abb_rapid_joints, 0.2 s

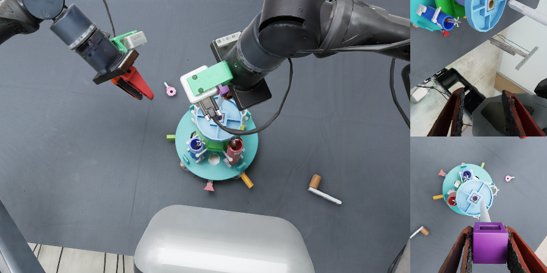R joints 76 167 -87 32 -80 -39, 400 12 467, 4 26 -96, 85 50 17, 24. L joints -51 138 -92 -54 82 -32, 410 171 355, -40 -65 -64, -5 -68 73, 31. Camera 159 23 1027, 26 3 -96, 10 -99 0
T_ROB_R: MoveAbsJ [75.8,167.4,-87.0,32.0,-80.3,-38.8], vmax, fine, tool0;
T_ROB_R: g_MoveTo 23.9;
T_ROB_L: MoveAbsJ [-50.6,137.8,-92.1,-53.8,82.4,-32.1], vmax, fine, tool0;
T_ROB_L: g_MoveTo 31.3;

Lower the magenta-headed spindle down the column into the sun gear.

T_ROB_R: MoveAbsJ [74.8,170.0,-92.4,34.7,-83.0,-38.8], vmax, fine, tool0;
T_ROB_R: g_MoveTo 10.3;
T_ROB_L: MoveAbsJ [-51.0,138.0,-93.5,-54.1,84.9,-28.4], vmax, fine, tool0;
T_ROB_L: g_MoveTo 32.3;
